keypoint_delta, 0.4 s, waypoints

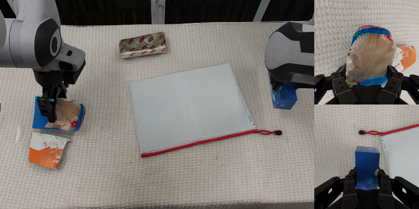R 327 694 369, -1 100 0, -100 -1 1, 34. L -271 774 336, -5 91 -42, -12 -42 -90, 68. Camera 824, 0 91 41, 100 0 0

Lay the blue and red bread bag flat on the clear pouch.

R499500500468500500536500499 L499458498499502505497498497
